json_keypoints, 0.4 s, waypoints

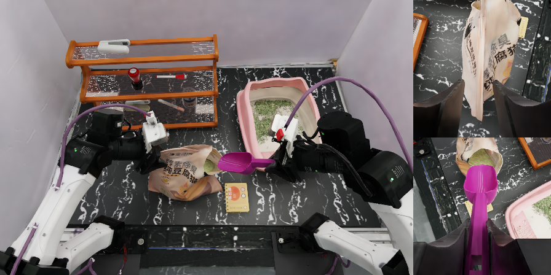R 121 -138 325, 33 76 -56, 93 -37 4, 21. L 189 139 231, 26 -80 -54, -96 -29 -2, 40. Camera -166 10 934, 51 1 -86, 0 -100 -1
{"right": {"points": [80.9, -229.3, 392.1, 102.2, -130.4, 324.4, 139.7, -145.6, 326.2]}, "left": {"points": [158.5, 235.6, 295.6, 160.4, 130.3, 230.5, 218.2, 147.9, 231.8]}}

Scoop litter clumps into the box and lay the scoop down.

{"right": {"points": [77.8, -252.4, 375.7, 121.1, -167.1, 302.6, 138.3, -177.3, 303.6]}, "left": {"points": [160.6, 240.8, 286.6, 161.2, 123.3, 247.4, 220.5, 138.2, 251.5]}}
